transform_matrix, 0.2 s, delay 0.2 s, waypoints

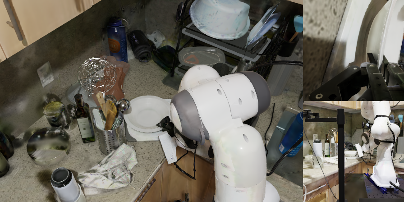R 506 185 195, 68 53 -51, 41 30 86, 11. Camera -274 239 1206, 68 -1 -73, -2 -100 0
matrix: -0.603 0.410 0.684 0.506 0.797 0.297 0.525 0.185 0.013 0.862 -0.506 0.195; gripper: 0.011

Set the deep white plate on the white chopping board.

matrix: -0.622 0.379 0.686 0.497 0.783 0.303 0.543 0.188 -0.003 0.874 -0.485 0.192; gripper: 0.000
